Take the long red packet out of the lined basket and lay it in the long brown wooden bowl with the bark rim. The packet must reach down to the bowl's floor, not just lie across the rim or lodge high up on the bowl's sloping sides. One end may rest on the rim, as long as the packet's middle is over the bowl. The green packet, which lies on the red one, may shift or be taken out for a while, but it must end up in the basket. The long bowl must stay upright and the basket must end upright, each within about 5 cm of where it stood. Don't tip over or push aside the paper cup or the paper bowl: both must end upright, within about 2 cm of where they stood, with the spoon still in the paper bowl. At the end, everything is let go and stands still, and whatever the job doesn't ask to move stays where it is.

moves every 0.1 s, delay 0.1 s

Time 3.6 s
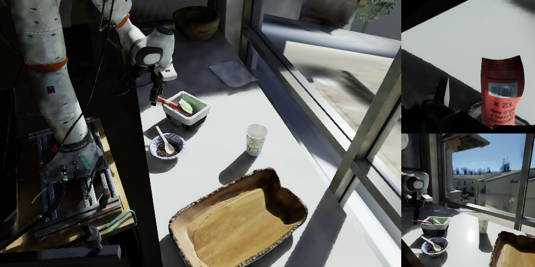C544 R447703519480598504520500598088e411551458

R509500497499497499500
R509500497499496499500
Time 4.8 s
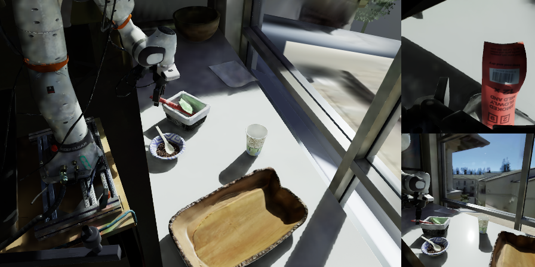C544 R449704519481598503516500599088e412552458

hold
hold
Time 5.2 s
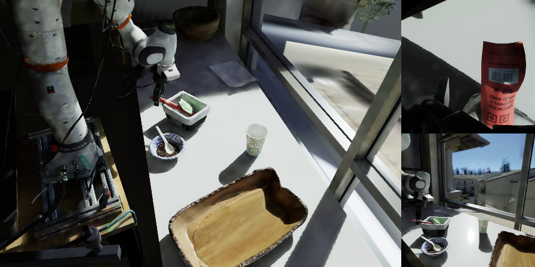C544 R449704519481598503516500599087e412552458

R499499499500501500460
R499499500500501500460
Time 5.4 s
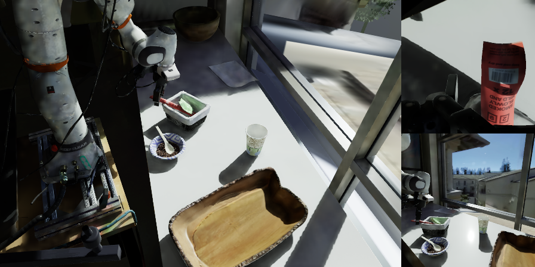C544 R449704519481598503516500599070e412552458

R499499500500501500460
R499499500500501500460
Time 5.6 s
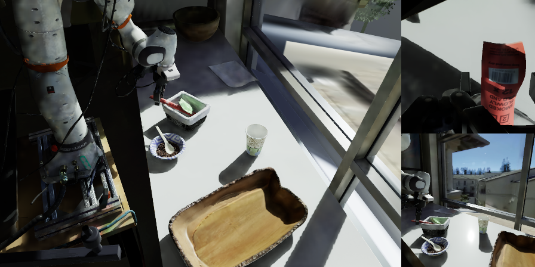C544 R449704519480598503516500599050e412552458

R499499500500501500460
R499499499500501500466
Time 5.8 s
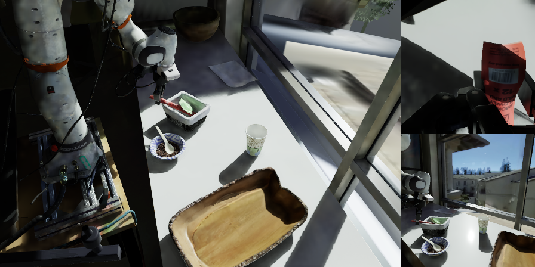C544 R449704519480598503516500599029e412552458

R499499500500501500476
R499499500500501500479
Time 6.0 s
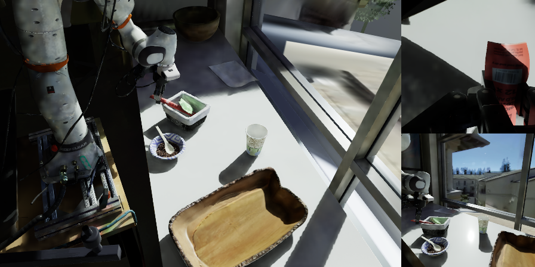C544 R449704519480598503516500599020e412552458

R499499500500501500480
R500500500500501500480
R500500500
hold
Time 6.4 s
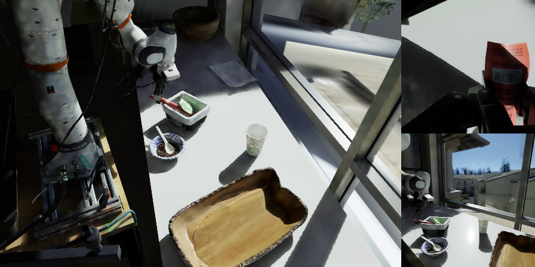C544 R449704519480598503517501599020e412552458

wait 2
R497496500501500501490
R495492500501500503490
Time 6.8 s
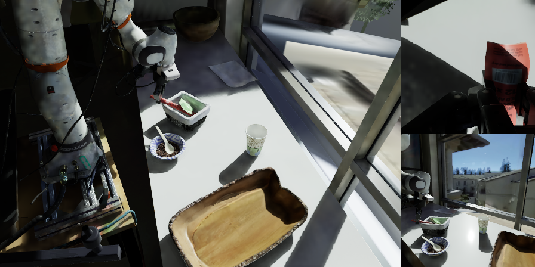C544 R449703519480598503518500598020e412552457

R487483502502499507490
R481474503503498510490
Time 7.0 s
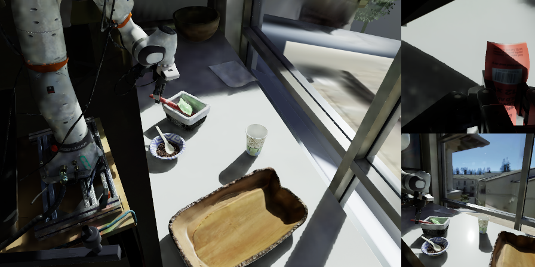C544 R448702519478598503519501598020e411551457

R477467506504497513490
R477463507504497515490
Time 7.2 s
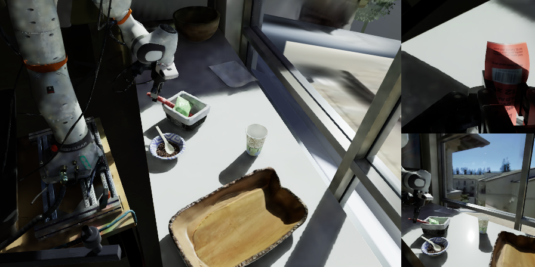C544 R445699519473596504520502598020e409550456

R479461508505497517490
R481460508506497518490
